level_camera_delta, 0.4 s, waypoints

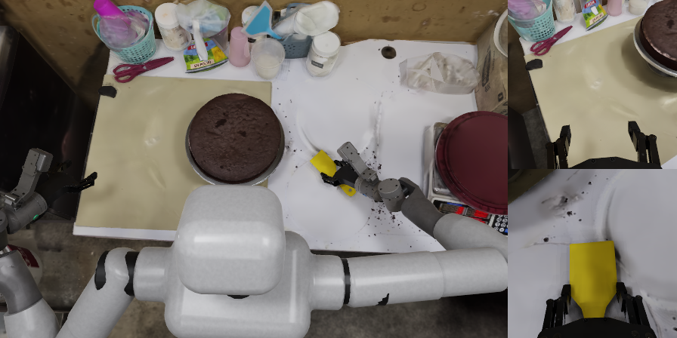R 264 1163 383, -47 71 52, 74 -1 67, 56. L -434 937 304, 36 59 72, 90 -3 -43, 72. Camera 1190, 1 95 31, 100 -1 0

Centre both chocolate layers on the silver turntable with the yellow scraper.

R502506500499500500516
